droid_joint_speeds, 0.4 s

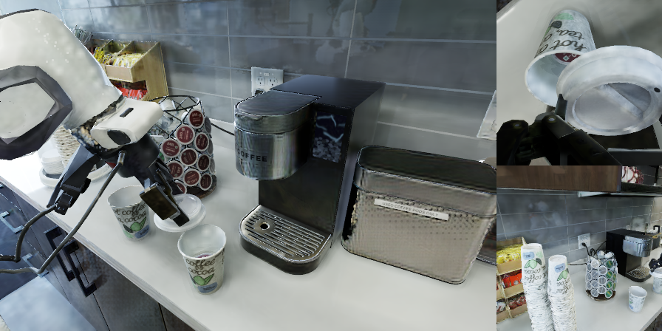R joints -1 -30 -26 -155 -32 151 32, 425 -211 164, 35 -24 -90, 57 82 0, 78. Camera 175 -558 474, 70 53 -48, 59 -80 -2

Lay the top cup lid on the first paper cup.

[0.00, 0.01, 0.00, 0.00, 0.00, 0.01, 0.00, 0.56]
